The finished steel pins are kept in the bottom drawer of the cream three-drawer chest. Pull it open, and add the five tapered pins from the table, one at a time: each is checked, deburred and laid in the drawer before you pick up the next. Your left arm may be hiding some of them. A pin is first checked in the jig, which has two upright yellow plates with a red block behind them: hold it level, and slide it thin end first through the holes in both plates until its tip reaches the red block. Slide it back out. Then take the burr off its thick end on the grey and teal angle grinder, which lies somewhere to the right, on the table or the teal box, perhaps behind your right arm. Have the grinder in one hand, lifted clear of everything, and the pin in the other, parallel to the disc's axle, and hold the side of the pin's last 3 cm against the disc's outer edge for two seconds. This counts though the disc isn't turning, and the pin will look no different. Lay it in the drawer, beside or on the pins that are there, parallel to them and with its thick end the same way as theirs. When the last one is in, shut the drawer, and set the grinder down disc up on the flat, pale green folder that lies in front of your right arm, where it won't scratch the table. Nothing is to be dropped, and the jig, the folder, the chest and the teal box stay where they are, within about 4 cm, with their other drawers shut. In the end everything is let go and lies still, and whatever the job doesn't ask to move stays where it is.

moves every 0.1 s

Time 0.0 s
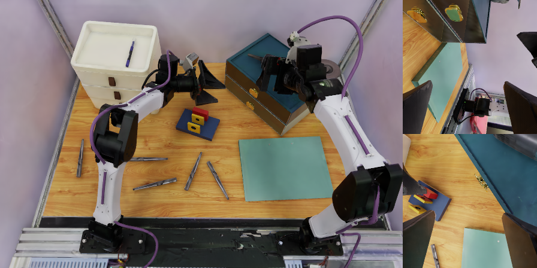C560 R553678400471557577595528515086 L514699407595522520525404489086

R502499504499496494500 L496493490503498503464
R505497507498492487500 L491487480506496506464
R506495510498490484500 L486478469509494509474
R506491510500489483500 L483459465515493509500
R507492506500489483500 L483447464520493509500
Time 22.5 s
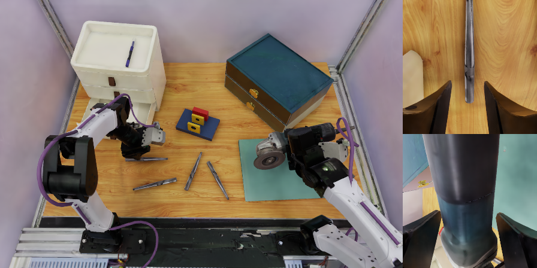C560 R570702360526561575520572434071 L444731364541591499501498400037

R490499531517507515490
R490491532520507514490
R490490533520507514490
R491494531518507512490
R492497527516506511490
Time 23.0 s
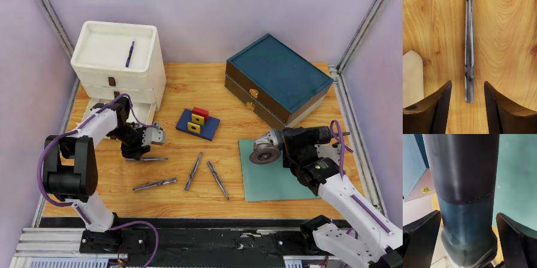C560 R569706364526560576509577436071 L444731364541591499501498400037

R493497525515505510490
R493496524515504509490
R493495524515504509490
R493492524515504509490
R493490522515503508490
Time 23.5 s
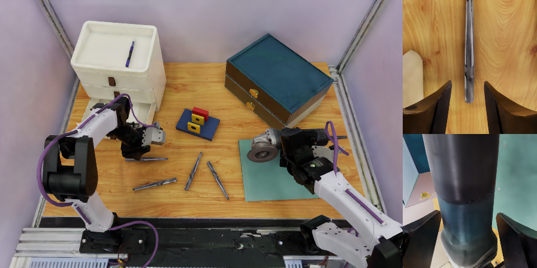C560 R569709366527560575503577437071 L444731364541591499502498400037

R494488520515502507490
R494487519515502506490
R495488518514501506490
R495488517514501505490
R494488517513501505490
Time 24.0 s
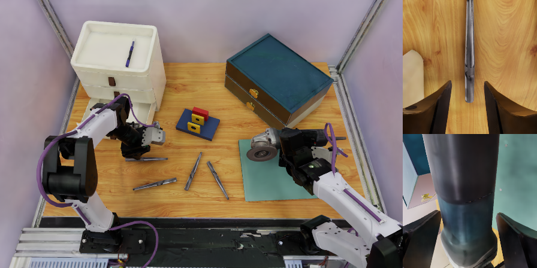C560 R569711366528559576502578438071 L444731364541591499502499400037

R494484517513501505490
R493479518513500505490
R492475519514500506490
R493475517513500506490
R494478515512500505490
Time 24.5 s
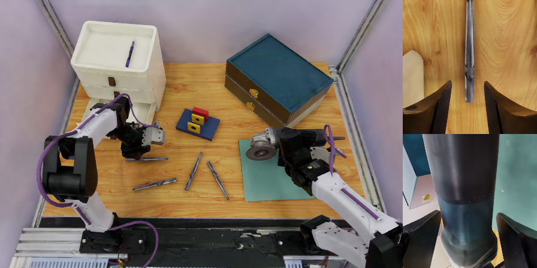C560 R569711368528557577501580440071 L445731364541591499502498400037

R495480513510500504490
R495481512509500504490
R495482512509500504490
R495482512509500504490
R495482512509500504490 L500509500
R495482512509500504490 L501516500
R495482512509500504490 L501521500
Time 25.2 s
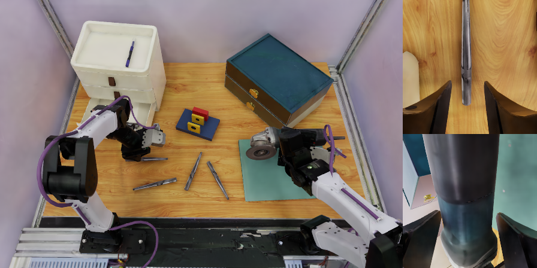C560 R569711368528557577501580440071 L445733362541591499502498400037

R495482512509500504490 L501516503
R495482512509500504490 L501516505
R494482512509500504490 L501516505
R494482511509500504490 L501518503
R494482512509500504490 L501519502
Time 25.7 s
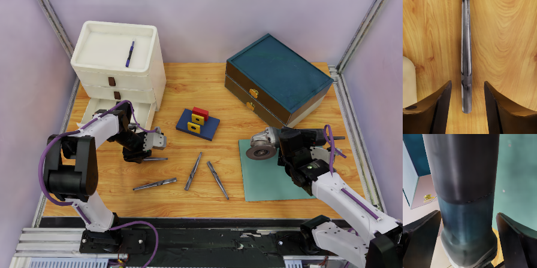C560 R569711368528557577501580440071 L445736363541591500501499400037

R495482512509500504490 L501518502
R495482512509500504490 L501517502
R495482512509500504490 L500516502
R495482511509500504490 L500513502
R495482511509500504490 L500511502
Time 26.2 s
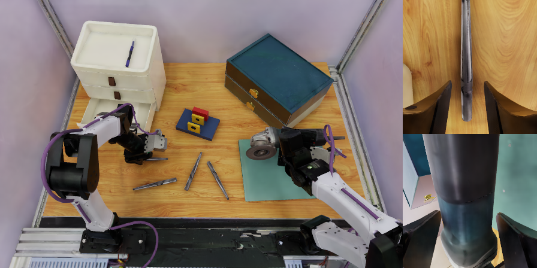C560 R569711368528557577500580440071 L445739363541591500501500400037

R495482511509500504490 L500509502
R495482511509500504490 L500508501
R495482511509500504490 L500508500
R495482511509500504490 L500508500
R495483511509500504490 L500507500
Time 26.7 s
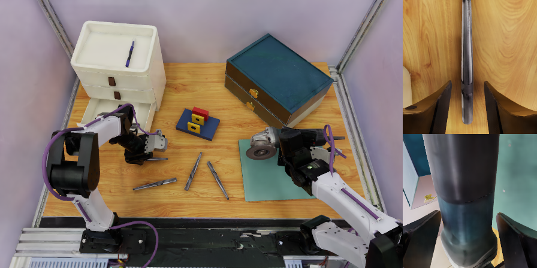C560 R569711368528557577500580441071 L445741363541591499502499400037

R495483511509500504490 L500504501
R495483511509499503490
R495483511509499503490
R495483511509499503490 L500501501500500500462
R495483511509499503490 L500501501500500500462
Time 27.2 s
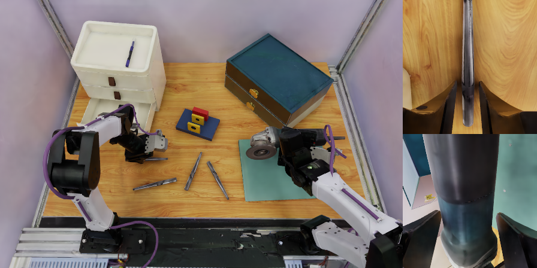C560 R569710368528557577500581441071 L445742363541591500502499400019

R495484511508499503490 L499501500499500500476
R495484511508500503490 L499500500499500500487
R495485511508499503490 L500500500499500500487
R495485511508499503490 L500501500499500500487
R495485511508500503490 L500488499
R494485511508500504490 L500476498
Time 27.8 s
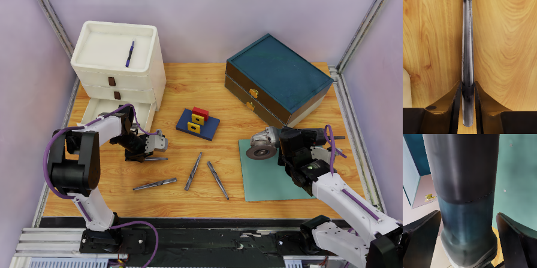C560 R569710368527557578501581441071 L445741363541591499502498400014

R495485511508500504490 L503471499500493500490
R495485511508500504490 L505468502502486500490
R495485511508500504490 L508470505504479500490
R495486511508500504490 L509473506505475500490
R495486511508500504490 L509480505504472500490
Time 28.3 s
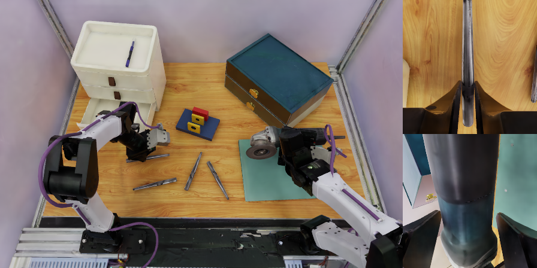C560 R569710368527557578500581441071 L448736361541591503518495402014

R495486511508500504490 L508486504504470501490
R495486511508500504490 L510488506504469502490
R495486511508500504490 L512487509506468502490
R495486511508500504490 L517485512507467502490
R495486511508500504490 L519485512508467501490
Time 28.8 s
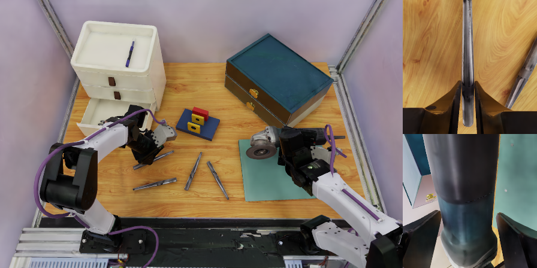C560 R569710368527557578500581441071 L454735359536592512549492413014

R495486511508500504490 L524484513508466501490
R495486511508500504490 L527484514509466501490
R494486511508500504490 L531484515509465501490
R494486511508500504490 L534483516509465500490
R495486511508500504490 L536482517510464500490
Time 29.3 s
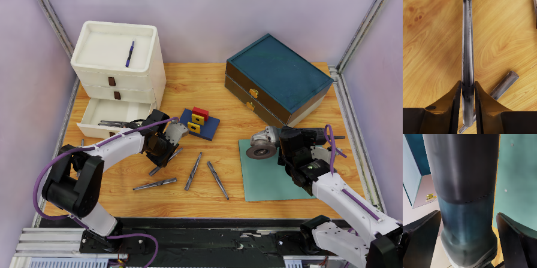C560 R569710368527557578500581441071 L467735356526594522574495433014

R495486511508500504490 L535482520510465500490
R495486511508500504490 L528481525511471499490
R495486511508500504490 L525481529511474498490
R495486511508500503490 L520481529511477498490
R495485510508500503490 L520481528511481499490
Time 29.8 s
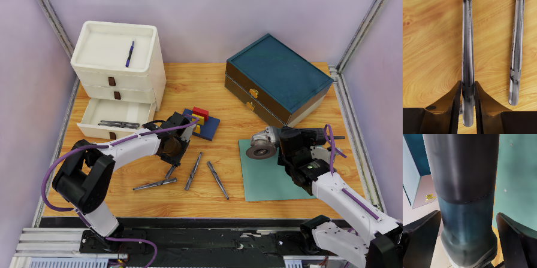C560 R569710368528557578500581441071 L477735357517594528589497455014

R495485510508499503490 L516482528511486499490
R495484511509500504490 L511482528510490499490
R495484511509500504490 L506482528509493499490
R495484510508500503490 L505482528509495499490
R495484511509500504490 L505482528509496499490
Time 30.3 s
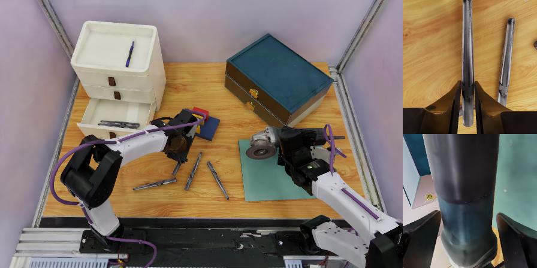C560 R569710368528557578500581441071 L480735360515594530592498461014

R495484511509500504490 L504483528509496499490
R496485510508500503490 L503483528509497500490
R496484510508500503490 L501483525509497500490
R495485510508500503490 L500482523509497499490
R496485510508500503490 L499482521509497499490
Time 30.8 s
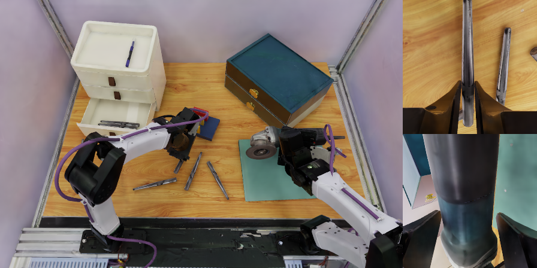C560 R569710368528557578500581441071 L482735362515594531592498461014

R496484510508500503490 L499482520509497499490
R495484510508500503490 L500482520509497499490
R495485510508500503490 L500482520509497499490
R496485510508500503490 L500483519509497499490
R496486510508500503490 L501485515507498499490
R496486510508500503490 L501489510506499499490
R496486510508500503490 L502491506504500499490
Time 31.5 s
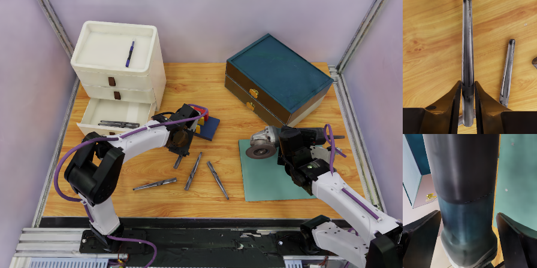C560 R568710368527557578500581441071 L481732366513593535593501464014

R496486510508500503490 L502493504503500498490
R497486510508500503490 L503495502
R496486510508500503490 L502497501
R496486510508500503490
R496486510508500503490
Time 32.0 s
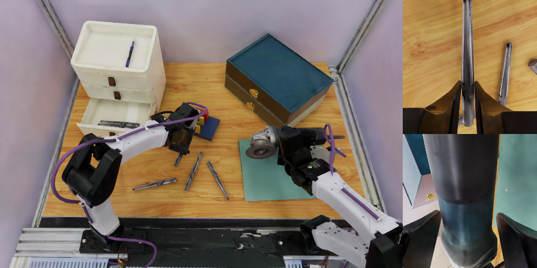C560 R568710368527557578500581441071 L482730367514591539593501464014

R496486510508500503490
R496486510508500503490
R496486510508500503490
R496486510508500503490
R496486510508500503490
R496486510508500503490
R496486510508500503490 L501501501
R496486510508500503490 L502501504499501501490
R496486510508500503490 L502501506
R496486510508500503490 L503501508
R496486510508500503490 L503505508
R496486510508500504490 L502509507497501502490
R496486510508500504490 L502511505497502503490
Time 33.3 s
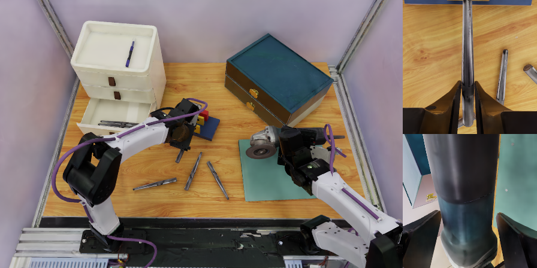C560 R568710368527557578500581441071 L483728370516591540593500464014

R496486510508500504490 L503510508498501502490
R496486510508500504490 L504508510
R496486510508500504490 L504507511
R496486510508500504490 L505506512
R496486510508500504490 L505506512
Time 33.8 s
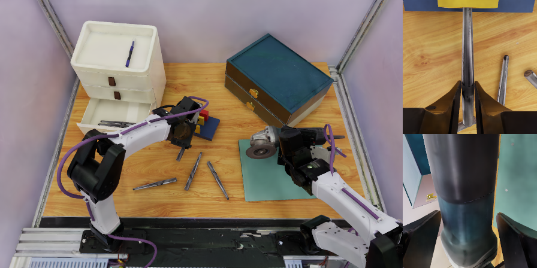C560 R568710368527557578500581441071 L484729372515591539593500465014

R496486510508500503490 L505506511
R495486510508500503490 L504506511
R495486510508500504490 L504506510
R496486510508500504490 L504506510
R496486510508500504490 L504506510
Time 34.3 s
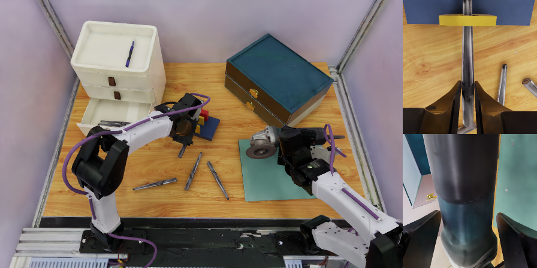C560 R568710368527557578500581441071 L485729375515591539594500465014

R495486510508500504490 L505506510
R495486510508499503490 L504506510
R495486510508500503490 L505506511
R496486510508500504490 L504506511
R495486510508500504490 L504505510
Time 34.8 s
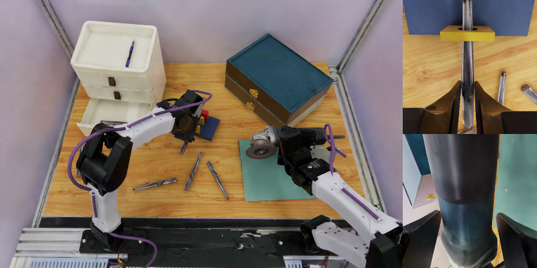C560 R568710368527557578500581441071 L486729379515591539594500465014

R496486510508500504490 L504505510
R495486510508499503490 L504505510
R495486510508500503490 L505505511
R495486510508500504490 L505505512
R495486510508500504490 L505505513
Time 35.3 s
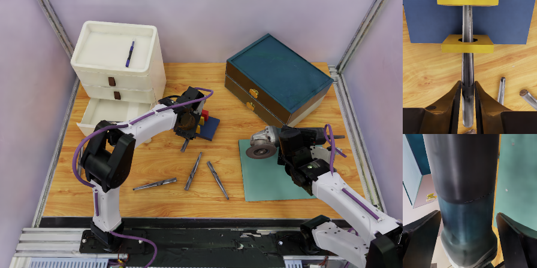C560 R568710368527556578500581441071 L487729381515591538593500465014

R496486510508500504490 L505505511
R496486510508500503490 L505505511
R495486510508500503490 L505505512
R495486510508500503490 L505505512
R496486510508500504490 L505505512
